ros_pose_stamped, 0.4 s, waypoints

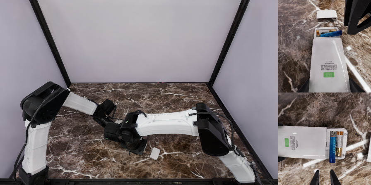R 158 24 51, 27 -6 -96, -40 -92 -5, 15. L 231 83 19, -36 -75 -55, -90 44 0, 54. Camera -173 2 678, 76 1 -65, 0 -100 0
right_pose: {position: {x: 0.1584, y: 0.0238, z: 0.0511}, orientation: {x: 0.969, y: -0.205, z: 0.138, w: 0.003}}
right_gripper: {position: 0.0147}
left_pose: {position: {x: 0.2314, y: 0.0835, z: 0.0193}, orientation: {x: 0.465, y: -0.746, z: 0.254, w: 0.403}}
left_gripper: {position: 0.0542}

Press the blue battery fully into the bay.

right_pose: {position: {x: 0.1642, y: 0.0109, z: 0.0435}, orientation: {x: 0.958, y: -0.218, z: 0.182, w: 0.037}}
right_gripper: {position: 0.0144}
left_pose: {position: {x: 0.2313, y: 0.0834, z: 0.0194}, orientation: {x: 0.465, y: -0.746, z: 0.253, w: 0.403}}
left_gripper: {position: 0.0420}
